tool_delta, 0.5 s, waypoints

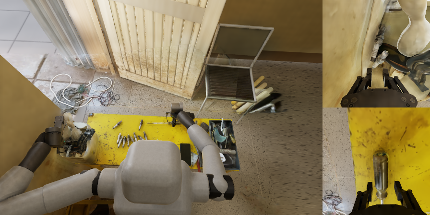R 116 1251 493, 0 100 0, 3 0 -100, 42. L -523 1018 254, -27 96 9, 95 25 19, 21. Camera 1284, 2 90 44, 100 -2 0

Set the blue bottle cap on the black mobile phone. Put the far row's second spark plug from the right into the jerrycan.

R496508470502500497501 L537525447492505505508
